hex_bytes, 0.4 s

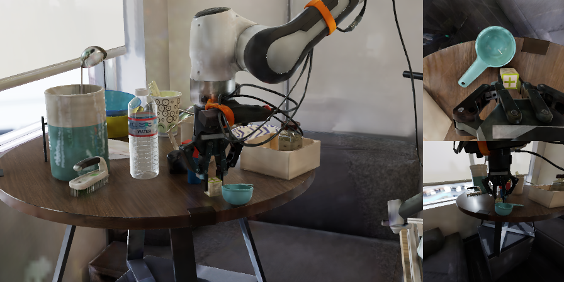R -2 434 1222, -1 100 0, -90 -1 -43, 30. Camera 461, 0 27 96, 100 1 0

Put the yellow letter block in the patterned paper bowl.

6D56AF3CD800800800FF0
